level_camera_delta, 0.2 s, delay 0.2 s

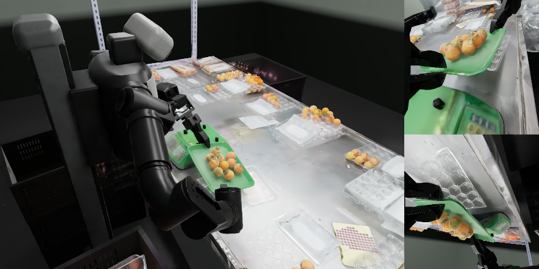R 88 834 872, 3 48 88, -5 -88 48, 5. L 27 796 1130, 55 75 -38, -45 64 62, 6. Camera 919, 0 54 84, 100 0 0

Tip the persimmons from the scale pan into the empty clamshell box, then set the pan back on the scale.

R507498501505500515495 L513479498505500516494
